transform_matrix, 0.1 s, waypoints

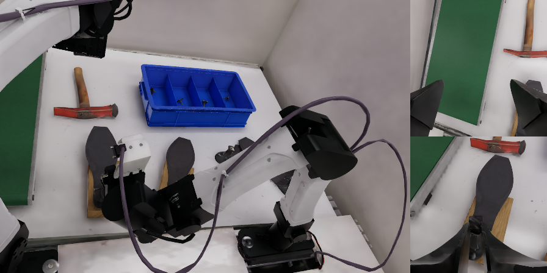R 140 107 116, 92 29 -26, 30 -95 0, 15. L 324 215 308, 76 32 -57, 19 -94 -27, 87. Camera -267 192 715, 61 -39 -69, -25 -92 30
right matrix: 0.247 0.304 0.920 0.140 0.077 -0.953 0.294 0.107 0.966 -0.002 -0.258 0.116; gripper: 0.015
left matrix: 0.624 0.193 0.757 0.324 -0.094 -0.943 0.318 0.215 0.776 -0.270 -0.570 0.308; gripper: 0.087

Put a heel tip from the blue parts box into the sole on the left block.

right matrix: 0.251 0.296 0.921 0.139 0.065 -0.955 0.290 0.108 0.966 -0.013 -0.259 0.106; gripper: 0.000
left matrix: 0.623 0.194 0.758 0.324 -0.094 -0.943 0.319 0.215 0.776 -0.270 -0.570 0.308
